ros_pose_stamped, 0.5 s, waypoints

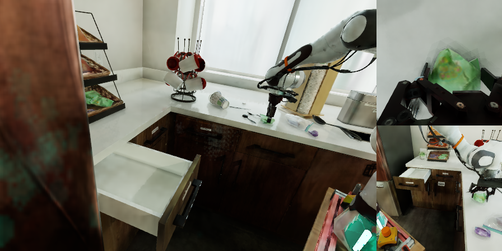R 501 -434 17, 0 0 -100, -45 89 0, 88. Camera 152 653 389, 61 -67 -42, -69 -71 12
pose: {position: {x: 0.5015, y: -0.4340, z: 0.0167}, orientation: {x: 0.233, y: -0.973, z: -0.001, w: 0.002}}
gripper: {position: 0.0884}

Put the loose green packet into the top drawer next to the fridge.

pose: {position: {x: 0.5007, y: -0.4334, z: 0.0386}, orientation: {x: 0.236, y: -0.972, z: -0.001, w: 0.002}}
gripper: {position: 0.0826}
